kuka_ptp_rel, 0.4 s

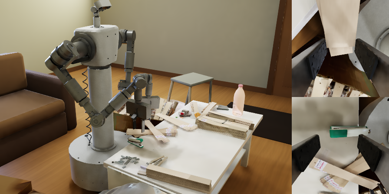R joints 131 -89 -115 -96 22 131 145, 358 -189 122, 1 0 -100, -94 35 -1, 61. L joints -92 -108 146 -103 5 122 -1, 294 118 44, -9 0 -100, -81 -59 7, 43. Camera 949 -1676 912, -32 88 -34, 94 34 0

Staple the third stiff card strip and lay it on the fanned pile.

R: GRIP(59.7)
L: PTP_REL {A1 5.30, A2 0.10, A3 -2.20, A4 -5.54, A5 5.49, A6 1.81, A7 -0.64}
L: GRIP(38.3)
